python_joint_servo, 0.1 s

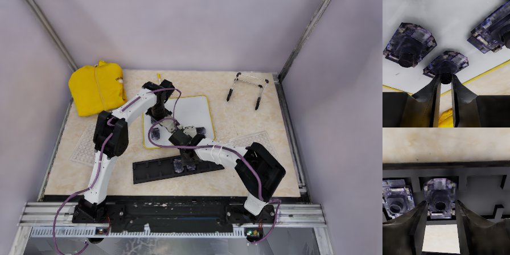R joints 50 100 60 -36 13 40, 218 -62 29, 31 4 -95, 15 -99 1, 36. L joints -28 138 120 -71 -2 102, 439 113 37, 2 3 -100, -75 66 1, 13. Camera -82 -48 931, 46 -2 -89, 0 -100 2
right.servo_j([0.881, 1.749, 1.048, -0.624, 0.229, 0.696])
right.gripper.move(0.036)
left.servo_j([-0.495, 2.413, 2.090, -1.244, -0.041, 1.785])
left.gripper.move(0.013)

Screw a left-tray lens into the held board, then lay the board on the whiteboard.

right.gripper.move(0.032)
left.gripper.move(0.000)
